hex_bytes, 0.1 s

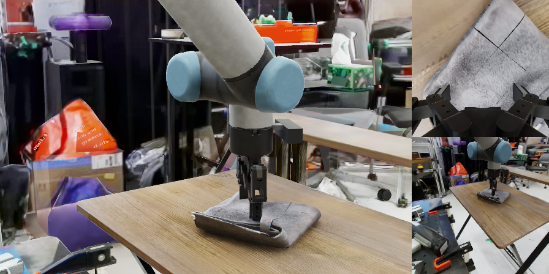R 79 342 923, 0 100 0, 12 0 -99, 85. Camera 362, 0 22 98, 100 0 0

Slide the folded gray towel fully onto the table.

8047FB7B7800800800003
